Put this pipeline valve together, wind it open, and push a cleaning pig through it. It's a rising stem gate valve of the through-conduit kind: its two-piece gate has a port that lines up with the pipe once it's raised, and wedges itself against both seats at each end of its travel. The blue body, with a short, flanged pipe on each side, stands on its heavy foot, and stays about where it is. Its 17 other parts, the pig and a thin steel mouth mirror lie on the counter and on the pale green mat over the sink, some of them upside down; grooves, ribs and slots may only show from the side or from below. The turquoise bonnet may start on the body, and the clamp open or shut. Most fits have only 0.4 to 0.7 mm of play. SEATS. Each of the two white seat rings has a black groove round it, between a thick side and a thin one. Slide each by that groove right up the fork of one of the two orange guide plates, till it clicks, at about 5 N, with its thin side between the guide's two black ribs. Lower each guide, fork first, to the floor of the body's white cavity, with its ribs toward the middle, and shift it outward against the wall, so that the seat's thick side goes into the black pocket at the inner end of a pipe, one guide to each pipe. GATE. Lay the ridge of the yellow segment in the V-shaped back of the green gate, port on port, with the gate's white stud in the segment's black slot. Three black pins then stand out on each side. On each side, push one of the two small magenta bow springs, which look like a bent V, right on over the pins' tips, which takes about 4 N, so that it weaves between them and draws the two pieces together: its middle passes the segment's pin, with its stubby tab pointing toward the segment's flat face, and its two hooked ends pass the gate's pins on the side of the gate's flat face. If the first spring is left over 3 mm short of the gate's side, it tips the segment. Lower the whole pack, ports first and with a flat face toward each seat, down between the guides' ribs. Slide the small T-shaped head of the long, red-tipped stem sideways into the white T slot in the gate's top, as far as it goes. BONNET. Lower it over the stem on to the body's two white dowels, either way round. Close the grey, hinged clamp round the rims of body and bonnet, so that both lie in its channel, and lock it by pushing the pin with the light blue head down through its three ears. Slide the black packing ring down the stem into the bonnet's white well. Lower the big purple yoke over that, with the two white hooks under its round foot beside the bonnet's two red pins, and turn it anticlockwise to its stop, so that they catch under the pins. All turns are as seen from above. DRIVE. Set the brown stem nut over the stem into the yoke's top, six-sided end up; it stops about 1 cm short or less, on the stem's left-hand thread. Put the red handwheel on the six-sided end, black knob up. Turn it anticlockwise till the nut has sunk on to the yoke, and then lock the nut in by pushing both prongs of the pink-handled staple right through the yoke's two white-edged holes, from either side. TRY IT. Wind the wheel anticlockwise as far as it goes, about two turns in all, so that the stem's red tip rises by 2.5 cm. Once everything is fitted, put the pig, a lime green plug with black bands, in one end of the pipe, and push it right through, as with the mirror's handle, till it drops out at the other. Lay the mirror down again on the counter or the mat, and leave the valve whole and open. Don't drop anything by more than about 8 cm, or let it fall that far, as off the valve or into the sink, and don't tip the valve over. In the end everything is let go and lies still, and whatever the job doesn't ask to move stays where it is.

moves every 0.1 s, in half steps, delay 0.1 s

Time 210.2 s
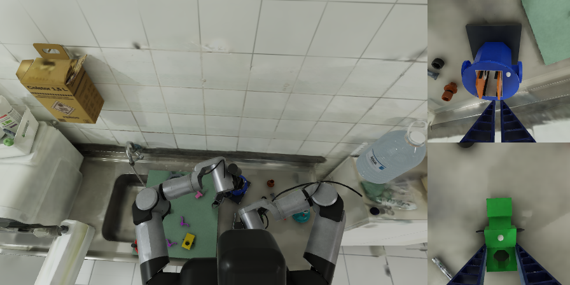C561 R541792299518597518569501428038e590698303 L520761344522595521417507555009e443706305

hold
hold
hold
R500500500500500500514
R500500500500500500512
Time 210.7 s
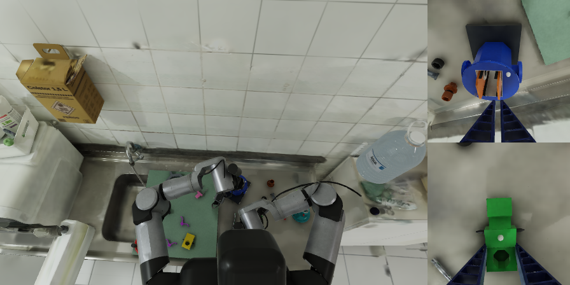C561 R541792300518597518569501428039e589699303 L520761344522595521417507555009e443706305

R500500500500500500510
hold
hold
hold
R498496501 L492504491498502504540
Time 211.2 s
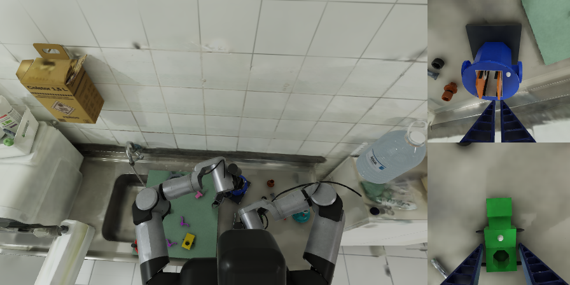C561 R541792299518597518569500428049e589699303 L520761344522595521417507555009e443706305

R497492499 L484510484492502507540
R497488499 L482512480491502508529
R497486499 L480512481493502508510
R497488499 L480512481493502508500
